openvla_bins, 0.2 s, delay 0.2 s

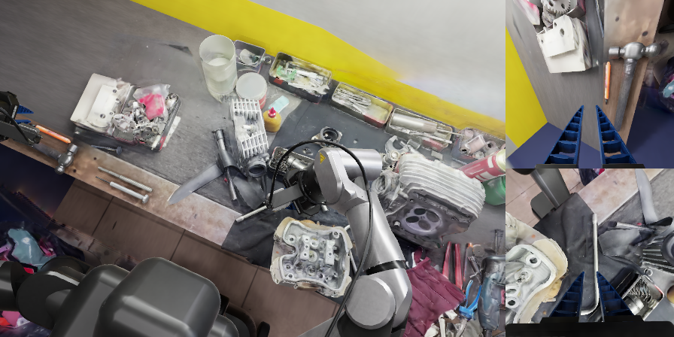R 90 87 965, -35 36 87, -42 -89 19, 23. L -587 -135 953, 16 -15 98, -41 89 20, 21. Camera 1004, 0 -28 -96

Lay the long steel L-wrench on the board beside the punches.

129 125 154 126 124 128 56 128 128 128 128 128 128 56
